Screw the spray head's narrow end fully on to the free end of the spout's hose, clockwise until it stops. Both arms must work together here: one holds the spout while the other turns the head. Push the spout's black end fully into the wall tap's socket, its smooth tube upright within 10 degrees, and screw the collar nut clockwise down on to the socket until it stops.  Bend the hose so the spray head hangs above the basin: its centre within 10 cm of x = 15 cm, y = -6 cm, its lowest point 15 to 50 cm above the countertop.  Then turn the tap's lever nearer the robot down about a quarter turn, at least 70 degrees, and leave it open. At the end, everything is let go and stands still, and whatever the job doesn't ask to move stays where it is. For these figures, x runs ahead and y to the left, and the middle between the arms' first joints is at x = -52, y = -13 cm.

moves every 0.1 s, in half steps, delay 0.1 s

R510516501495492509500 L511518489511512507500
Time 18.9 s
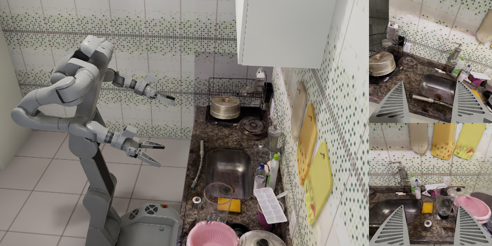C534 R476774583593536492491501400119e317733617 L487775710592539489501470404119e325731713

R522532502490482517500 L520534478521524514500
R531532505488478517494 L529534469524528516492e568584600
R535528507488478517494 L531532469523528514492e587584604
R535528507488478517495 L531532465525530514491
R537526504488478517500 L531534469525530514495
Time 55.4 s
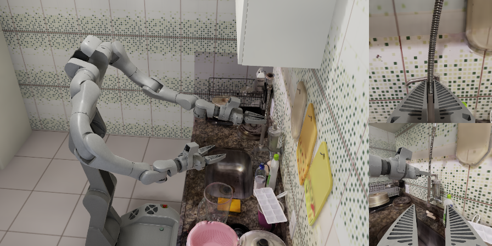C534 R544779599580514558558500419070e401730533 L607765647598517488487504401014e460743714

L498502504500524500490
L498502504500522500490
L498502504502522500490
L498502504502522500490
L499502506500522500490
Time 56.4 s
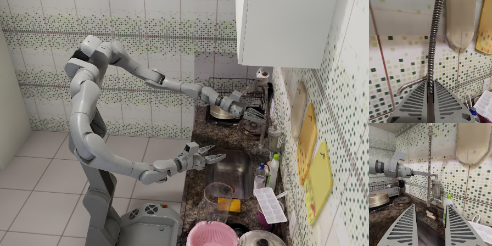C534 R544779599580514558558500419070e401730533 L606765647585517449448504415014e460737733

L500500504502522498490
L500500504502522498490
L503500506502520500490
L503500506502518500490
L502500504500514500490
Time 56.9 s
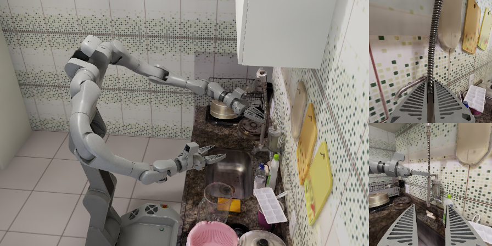C534 R544779599580514558558500419070e401730533 L606765647573517434432504426014e464731733

L502500504502510500490
hold
hold
hold
hold
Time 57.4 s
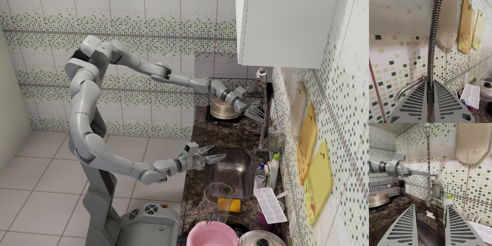C534 R544779599580514558558500419070e401730533 L606765647569517430428504431014e467727731

L500502500500500500531
L500502500500500500531
L500500500500500500524
L500498500500500500505
hold
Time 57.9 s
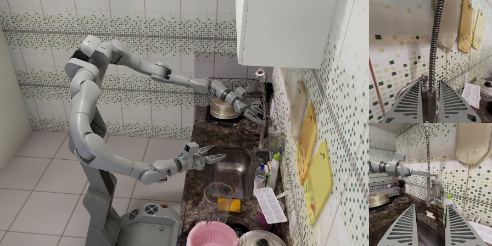C534 R544779599580514558558500419070e401730533 L606765648569517430428504431042e466727731

hold
hold
L493516509500496502500
L483532516502492504500
L479552514503484512500
L483554508504480516500
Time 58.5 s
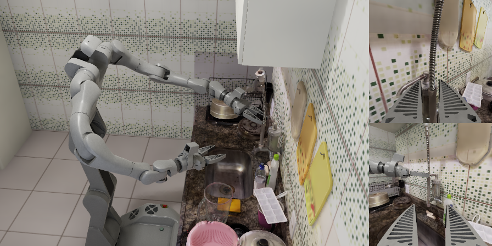C534 R544779599580514558558500419070e401730533 L605767649572519433432504427042e464730734

L486556497506476518500
L489556495506472520500
L487554487504472522500
L486554483504472522500
L488552481504472520500
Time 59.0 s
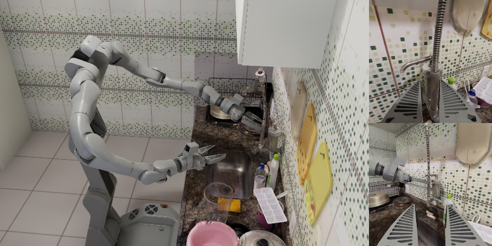C534 R544779599580514558558500419070e401730533 L604779651583533455452500412042e460736733

L488550479504472520500
L488552481504474520500
L490548481504474520500
L494542482504478516500
L494536478501486510500
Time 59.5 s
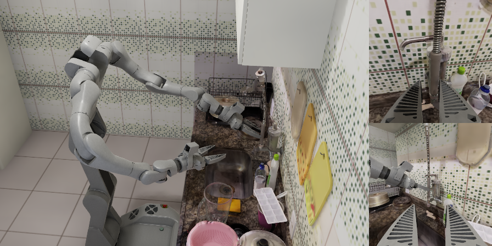C534 R544779599580514558558500419070e401730533 L604791651585548480477500403042e463738719

L496530484501490508500
L501520490500494504500
L503512492500496502500
L502512496e498504482
L501510494e496504484
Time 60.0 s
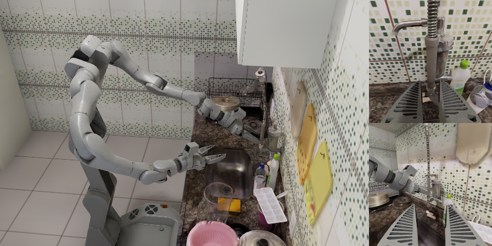C534 R544779599580514558558500419070e401730533 L604797649584552487484500401042e465736711

L495520488498500502500
L497518494
L499512494500498500500
L499508494
L499502494
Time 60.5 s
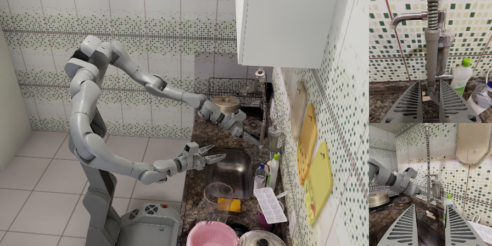C534 R544779599580514558558500419070e401730533 L604801649584553488486500401042e465736708

hold
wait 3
L508504495500496500500
L514508495
L509504493498496500500
L510502495
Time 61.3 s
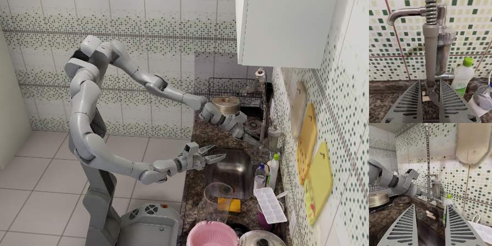C534 R544779599580514558558500419070e401730533 L605802648584553490488500401042e466734705

L510504497500496500500
L510502495
L507502491
L508504495
L504502498500500500495
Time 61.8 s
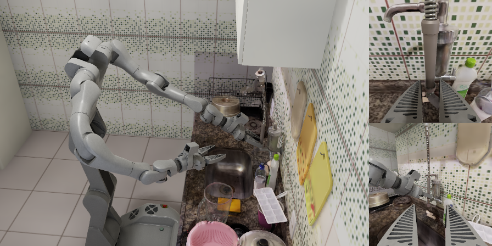C534 R544779599580514558558500419070e401730533 L607804648584553492490500400042e468730700

L502496496500500500495
L500498496500500500495
L500500500500500500495
L500500500500500500495
L500500500500500500495
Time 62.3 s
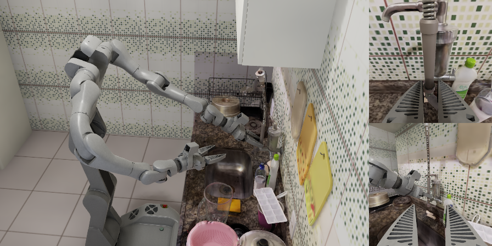C534 R544779599580514558558500419070e401730533 L607804648584553492491500400034e468728699

L500500500500500500495
L500500498498500500495
L500500498498500500495
L500500496498500500495
L500500496500500500495
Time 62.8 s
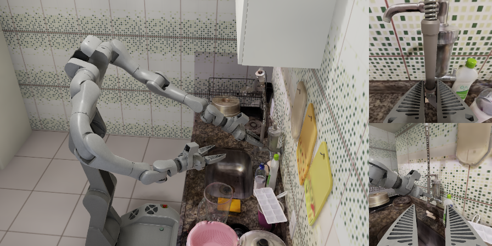C534 R544779599580514558558500419070e401730533 L607804648584553492491500400029e468728699

L500500496500502500508
L500500498500504500500
L500500498498508500500
L500500498498510500500
L500500498500510500500
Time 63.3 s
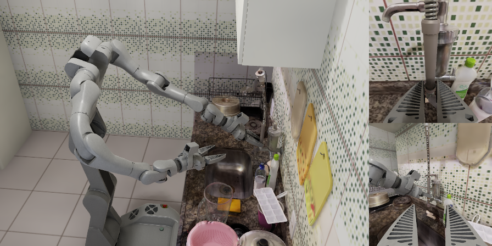C534 R544779599580514558558500419070e401730533 L607804648584553489488500401029e468730701

L500500498500510500500
L500500498500510500500
L500500498500510500500
L500500498500510500500
L500500498500510500500
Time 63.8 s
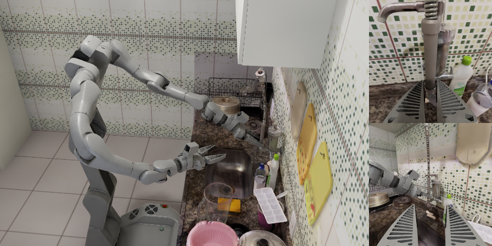C534 R544779599580514558558500419070e401730533 L607804648583553482479500402029e468731706

L500500498500510500500
L500500498500510500500
L500500498500510500500
L498500498500510500500
L498500498500510500500
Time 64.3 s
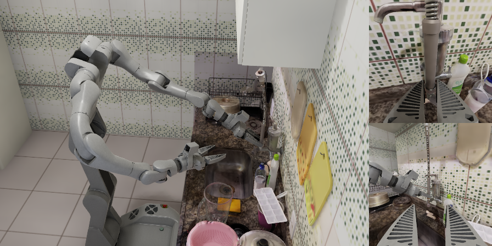C534 R544779599580514558558500419070e401730533 L607804648581553475471499404029e468731710

L498500498500510500500
L500502498500510500500
L500502498500510500500
L500500498500510500500
L500500500500510500500
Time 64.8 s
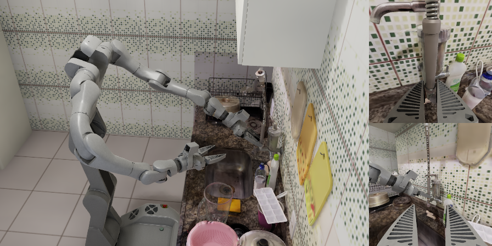C534 R544779599580514558558500419070e401730533 L607804648579553468463499407029e468730713

L500500500500510500500
L500500500500510500500
L500500500500510500500
L500500500502510500500
L500500500502510500500
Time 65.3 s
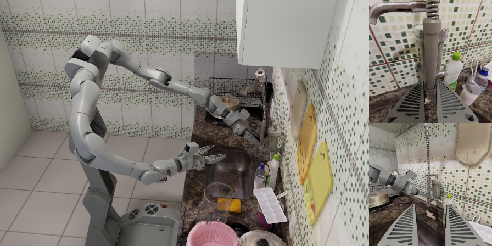C534 R544779599580514558558500419070e401730533 L607804648576553462455499411029e469728715

L500500500500510500500
L500500500500508500500
L500500500500508500500
L500500500500508500500
L500500500500506500500
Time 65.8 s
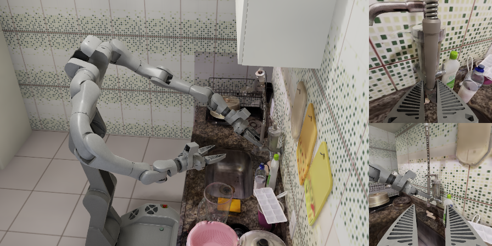C534 R544779599580514558558500419070e401730533 L607804648572553456448499414029e470725715

hold
hold
hold
hold
L500500500500500500514
L500500500500500500513
